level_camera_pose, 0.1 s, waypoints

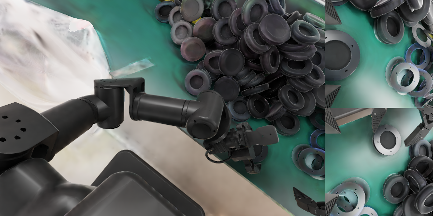R 441 708 -19, -16 90 41, 93 0 37, 108. L 322 772 90, 60 80 6, 12 -1 -99, 107. Camera 793, 0 96 29, 100 0 0
R610677245484590541593500537108 L580693273560580506512499401107

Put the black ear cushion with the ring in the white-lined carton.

R610677245484590541593500536108 L581695273560580507511500401068
